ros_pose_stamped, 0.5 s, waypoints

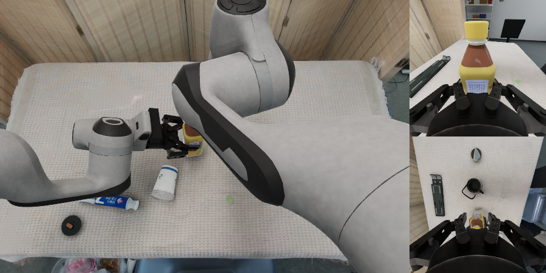R 521 -102 266, 0 2 -100, -100 1 0, 56. L 521 -13 111, 11 -88 -46, -99 -13 1, 60. Camera 209 -41 855, 39 -1 -92, -6 -100 -2
right_pose: {position: {x: 0.5210, y: -0.1025, z: 0.2662}, orientation: {x: -0.703, y: 0.711, z: 0.006, w: 0.007}}
right_gripper: {position: 0.0565}
left_pose: {position: {x: 0.5215, y: -0.0129, z: 0.1108}, orientation: {x: 0.644, y: -0.563, z: 0.385, w: 0.347}}
left_gripper: {position: 0.0598}

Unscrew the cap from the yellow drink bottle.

right_pose: {position: {x: 0.5343, y: -0.0656, z: 0.2661}, orientation: {x: -0.700, y: 0.714, z: 0.000, w: -0.001}}
right_gripper: {position: 0.0564}
left_pose: {position: {x: 0.5362, y: -0.0258, z: 0.1042}, orientation: {x: 0.632, y: -0.536, z: 0.425, w: 0.363}}
left_gripper: {position: 0.0199}
